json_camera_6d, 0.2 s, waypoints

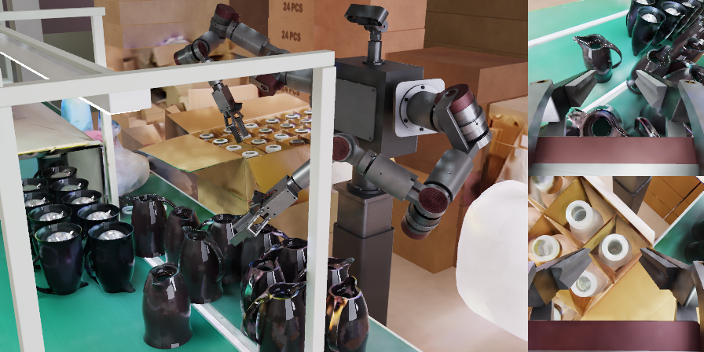R -76 -136 2217, 42 88 21, -21 32 -92, 70. L -73 149 1563, -72 62 33, 5 -42 91, 59. Camera 936, 0 -94 -34
{"right": {"position": [-0.076, -0.136, 2.217], "rotation": [0.882, -0.343, -0.324, -0.212, 0.325, -0.922], "gripper": 0.070}, "left": {"position": [-0.073, 0.149, 1.563], "rotation": [-0.696, -0.668, -0.264, 0.054, -0.416, 0.908], "gripper": 0.059}}

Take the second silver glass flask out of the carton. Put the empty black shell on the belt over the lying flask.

{"right": {"position": [-0.074, -0.132, 2.219], "rotation": [0.889, -0.338, -0.310, -0.193, 0.338, -0.921], "gripper": 0.069}, "left": {"position": [-0.120, 0.174, 1.591], "rotation": [-0.678, -0.660, -0.324, 0.022, -0.458, 0.888], "gripper": 0.040}}
